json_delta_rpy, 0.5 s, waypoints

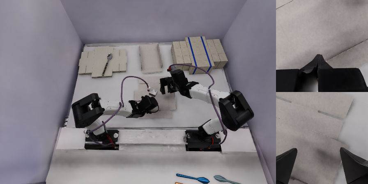R 301 -107 75, 60 34 -72, 34 -93 -15, 86. L 186 14 46, 64 -33 -69, -42 -91 4, 0. Camera -195 47 964, 46 4 -88, 1 -100 -4

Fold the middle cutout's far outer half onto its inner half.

{"right": {"position": {"x": 45.9, "y": 60.8, "z": 30.8}, "rotation": {"roll": 1.5, "pitch": 4.7, "yaw": 43.8}, "grip": 1.00}, "left": {"position": {"x": -0.2, "y": -1.0, "z": 1.0}, "rotation": {"roll": -0.1, "pitch": 0.0, "yaw": -0.1}}}
